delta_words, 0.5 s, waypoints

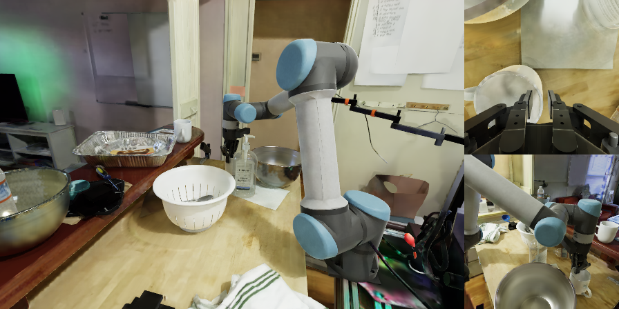R 5 434 1027, 0 100 1, -53 1 -85, 21. Camera 529, 1 37 93, 100 -4 0

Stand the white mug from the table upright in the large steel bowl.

R left 1 up 13 near 1 tipaway 0 close 21
